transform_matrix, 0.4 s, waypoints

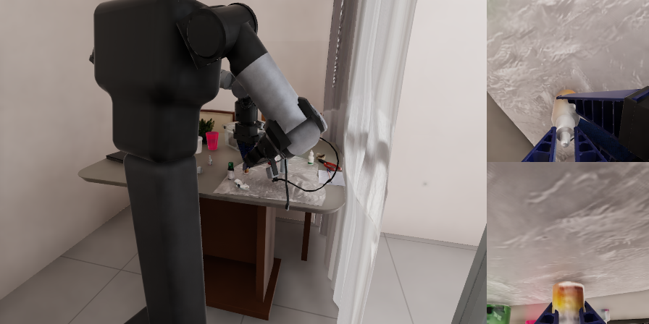R 346 -27 18, 15 63 -76, -97 23 0, 16. L 348 -25 60, 4 -1 -100, -21 -98 1, 15. Camera -519 -638 442, 76 55 -35, 59 -81 0
right matrix: -0.175 -0.974 0.146 0.346 -0.742 0.228 0.630 -0.027 -0.647 0.002 -0.763 0.018; gripper: 0.016
left matrix: 0.978 -0.207 0.040 0.348 -0.206 -0.978 -0.014 -0.025 0.042 0.005 -0.999 0.060; gripper: 0.015

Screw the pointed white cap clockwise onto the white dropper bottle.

right matrix: -0.174 -0.974 0.146 0.345 -0.743 0.228 0.630 -0.027 -0.647 0.001 -0.763 0.017; gripper: 0.034
left matrix: 0.971 -0.234 0.040 0.348 -0.233 -0.972 -0.015 -0.025 0.043 0.005 -0.999 0.060; gripper: 0.028
